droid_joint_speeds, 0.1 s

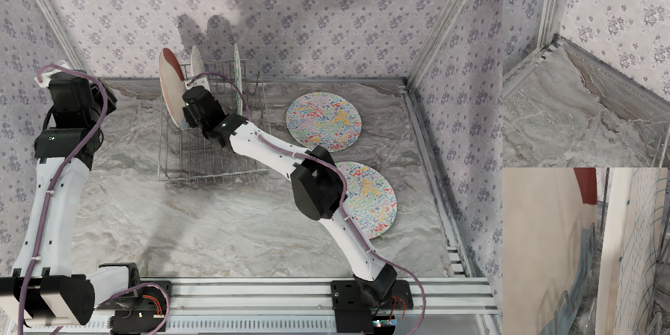R joints 49 138 123 -13 24 13, 489 154 178, 83 34 -44, 37 -93 -2, 13. L joints 0 68 74 -33 -18 -27, 363 366 345, 84 34 -43, 48 -83 28, 52. Camera -171 3 931, 51 0 -86, 0 -100 0

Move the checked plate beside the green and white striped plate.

[0.01, 0.01, 0.02, 0.00, 0.01, 0.04, 1.00, 0.00, 0.00, 0.00, 0.00, 0.00, 0.00, 0.44]
